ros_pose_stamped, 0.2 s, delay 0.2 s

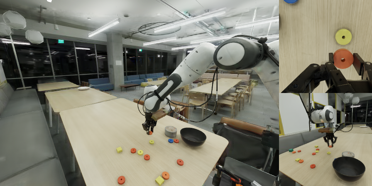R 638 1 71, 0 -2 -100, 3 100 -2, 36. Camera 168 558 547, 70 -68 -24, -70 -72 -1
pose: {position: {x: 0.6376, y: 0.0006, z: 0.0715}, orientation: {x: -0.015, y: -1.000, z: 0.010, w: 0.000}}
gripper: {position: 0.0357}

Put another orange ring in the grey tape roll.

pose: {position: {x: 0.5812, y: -0.1301, z: 0.0988}, orientation: {x: -0.010, y: -1.000, z: 0.000, w: 0.001}}
gripper: {position: 0.0000}
